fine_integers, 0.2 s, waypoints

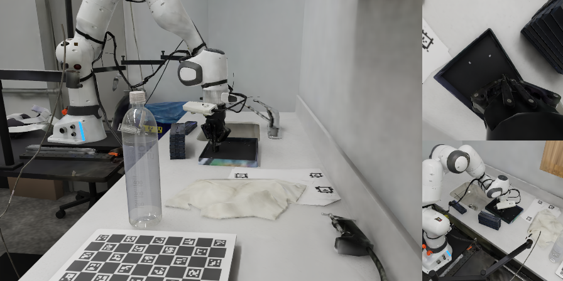R 527 -109 20, 0 0 -100, -78 63 0, 5. Camera 635 -1264 387, -10 95 -28, 99 11 -1
52652,-10913,1990,-13475,28374,-36,527

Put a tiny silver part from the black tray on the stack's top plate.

52124,-11055,4500,-13484,28451,-37,0
